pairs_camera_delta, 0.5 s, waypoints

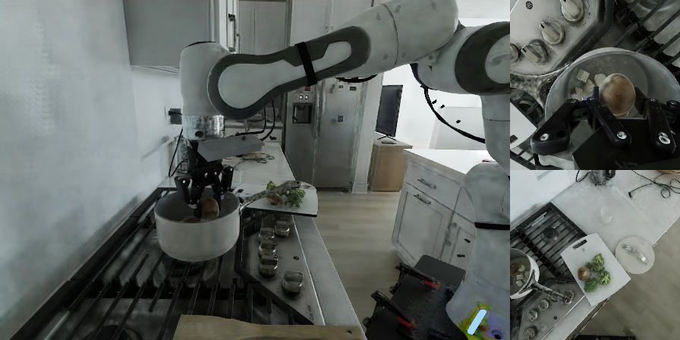R -109 92 595, -1 95 30, -71 20 -67, 49. Camera 421, 2 -95 -30

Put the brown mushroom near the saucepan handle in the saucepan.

position x=-2 y=+51 z=+18 rotation rx=+0.0 ry=+0.4 rz=+0.8 grip=+1
